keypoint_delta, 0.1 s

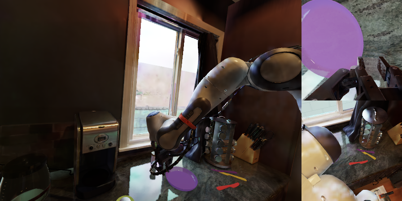R 117 448 624, 28 95 12, -83 31 -46, 30. Camera 528, 1 10 100, 100 -8 0

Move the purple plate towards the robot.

R505503492505496509506500511
